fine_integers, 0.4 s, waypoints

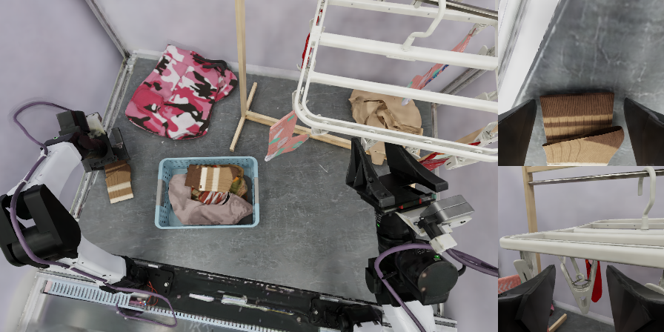R 341 -176 450, 77 36 52, 42 -91 0, 52. L 336 483 16, 27 15 -95, 50 -86 1, 85. Camera 149 0 858, 28 5 -96, 17 -99 0
34120,-17553,44992,-13427,-2957,-24003,5180,33641,48348,1617,-29235,-7896,-4715,8526

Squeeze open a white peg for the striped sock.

34535,-17651,45185,-13471,-3043,-24000,3617,33443,48415,2234,-28336,-8286,-6405,8620
